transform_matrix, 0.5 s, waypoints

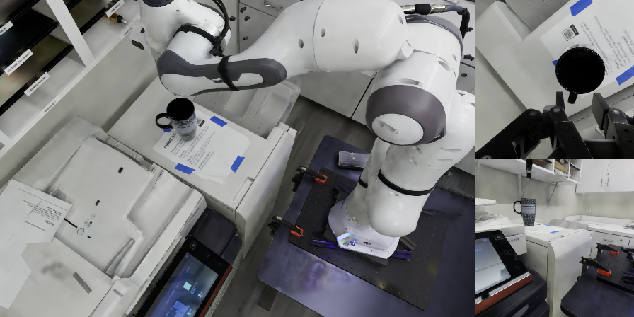R 616 -27 279, 16 -10 -98, -71 67 -19, 36. Camera 199 413 1020, 19 -38 -90, -89 -45 0
matrix: -0.681 -0.715 0.161 0.616 -0.732 0.674 -0.101 -0.027 -0.036 -0.187 -0.982 0.279; gripper: 0.036

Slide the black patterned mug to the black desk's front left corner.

matrix: -0.287 -0.950 -0.121 0.585 -0.882 0.312 -0.354 -0.002 0.374 0.005 -0.927 0.218
